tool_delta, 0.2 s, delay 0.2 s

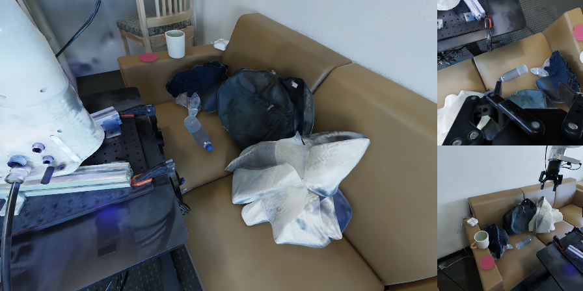R -24 108 600, -39 92 10, -8 -15 99, 89. Camera 722, 4 74 67, 100 -5 0

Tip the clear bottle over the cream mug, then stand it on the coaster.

R473489570473506519500
